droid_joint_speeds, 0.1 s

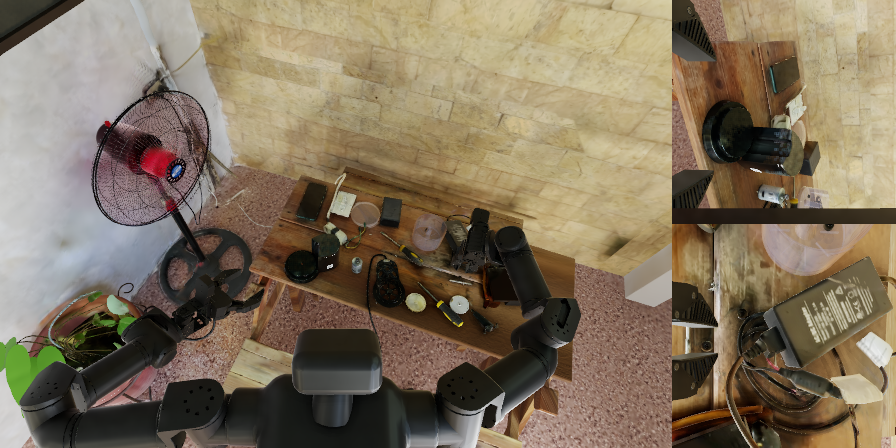R joints -63 -60 58 -67 -134 61 -61, 510 -444 65, 16 -8 -98, -33 -94 2, 25. L joints -80 98 -115 -124 64 -8 -6, 423 247 140, 70 -58 -42, -64 -77 0, 99. Camera -98 0 1244, 55 -1 -83, 0 -100 1

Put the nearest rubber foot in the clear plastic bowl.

[-0.18, 0.10, 0.04, 0.29, 0.32, 0.41, 0.37, 0.76, 0.00, 0.00, 0.00, 0.00, 0.00, 0.00, 0.00, 0.09]
